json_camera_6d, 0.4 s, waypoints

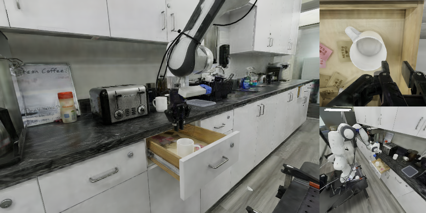R 82 90 662, 5 98 21, -80 16 -57, 26. Camera 248, -5 -98 -21
{"arm": {"position": [0.082, 0.090, 0.662], "rotation": [0.595, 0.136, -0.792, -0.802, 0.162, -0.575], "gripper": 0.026}}

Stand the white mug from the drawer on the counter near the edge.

{"arm": {"position": [0.088, 0.171, 0.685], "rotation": [0.606, 0.134, -0.784, -0.794, 0.172, -0.584], "gripper": 0.026}}
